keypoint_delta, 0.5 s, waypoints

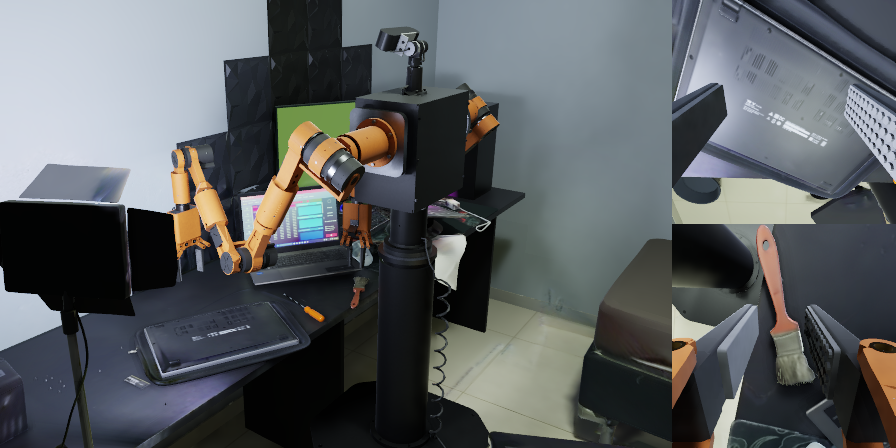R 62 787 1810, -1 99 -12, -92 3 38, 32. L -399 726 1578, 2 100 -2, 58 1 82, 73. Camera 897, 0 34 94, 100 0 0

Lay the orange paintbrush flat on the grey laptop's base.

R503576468513504538498501516 L500500500
